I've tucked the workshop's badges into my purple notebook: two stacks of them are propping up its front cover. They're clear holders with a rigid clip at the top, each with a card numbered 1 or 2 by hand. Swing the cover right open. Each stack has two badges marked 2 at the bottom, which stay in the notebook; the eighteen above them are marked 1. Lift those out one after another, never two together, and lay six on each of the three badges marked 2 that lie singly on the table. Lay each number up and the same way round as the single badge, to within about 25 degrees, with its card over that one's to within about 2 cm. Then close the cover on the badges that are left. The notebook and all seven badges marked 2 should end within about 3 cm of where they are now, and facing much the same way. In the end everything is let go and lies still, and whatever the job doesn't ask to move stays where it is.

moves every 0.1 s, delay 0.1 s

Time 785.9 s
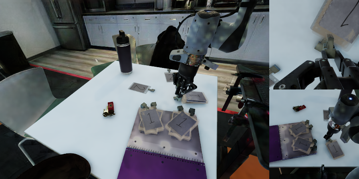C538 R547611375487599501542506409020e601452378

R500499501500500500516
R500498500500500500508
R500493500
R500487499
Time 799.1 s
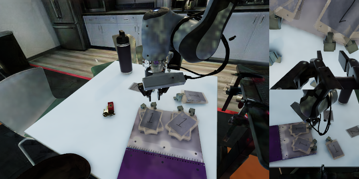C538 R516606363502600509401503487036e588452357

R499517497
R499515498
R500513498
R500512498
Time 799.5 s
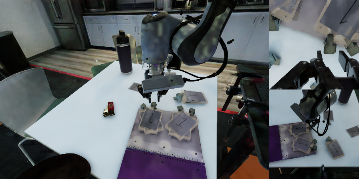C538 R516608363503600509401504488036e587453357

R500511498
R500511498
R500510498
R500507498
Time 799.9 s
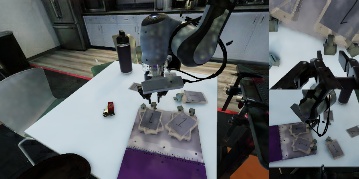C538 R516609363503600509401504488036e586454357

R500504499
hold
hold
R501497501
